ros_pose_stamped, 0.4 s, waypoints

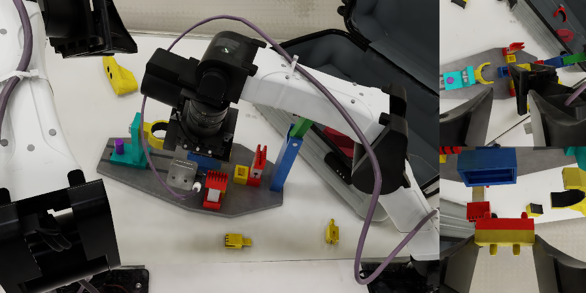R 253 114 169, 35 0 -94, 20 98 8, 60. L 245 256 344, 66 -59 -47, -35 -79 51, 39. Camera -252 190 710, 63 -15 -76, -8 -99 13
right_pose: {position: {x: 0.2532, y: 0.1138, z: 0.1693}, orientation: {x: 0.107, y: 0.978, z: 0.021, w: 0.178}}
right_gripper: {position: 0.0597}
left_pose: {position: {x: 0.2451, y: 0.2561, z: 0.3436}, orientation: {x: 0.855, y: -0.050, z: 0.405, w: 0.321}}
left_gripper: {position: 0.0393}

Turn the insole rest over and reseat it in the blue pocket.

right_pose: {position: {x: 0.2542, y: 0.1009, z: 0.1400}, orientation: {x: 0.103, y: 0.978, z: -0.015, w: 0.179}}
right_gripper: {position: 0.0188}
left_gripper: {position: 0.0404}
